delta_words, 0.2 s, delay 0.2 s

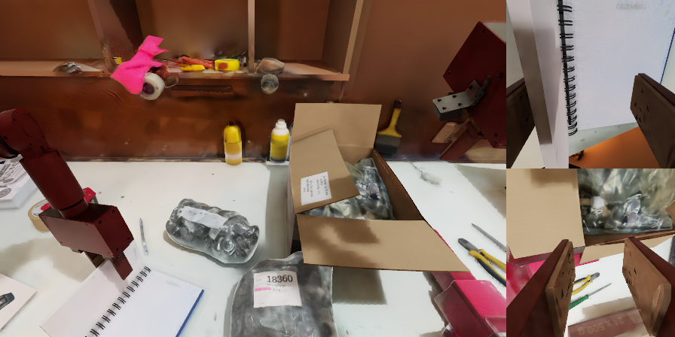R 291 161 322, 2 94 35, 7 -35 94, 27. L -266 413 289, 18 98 -7, 92 -19 -33, 51. Base. Camera 535, 0 54 84, 100 -1 0

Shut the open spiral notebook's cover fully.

R tipaway 0 close 1 L right 76 down 30 near 25 tipaway 3 tipleft 5 close 1 B500500500
